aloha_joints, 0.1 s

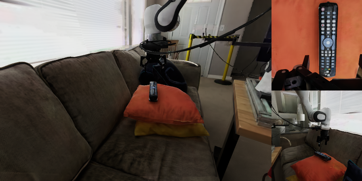R joints 7 28 2 -119 -1 143 75, 554 91 326, -9 -2 -100, 89 44 -9, 84. Camera 215 787 537, 51 -77 -39, -83 -56 1
[0.129, 0.497, 0.033, -2.082, -0.024, 2.495, 1.311, 1.00]

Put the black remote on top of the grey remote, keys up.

done
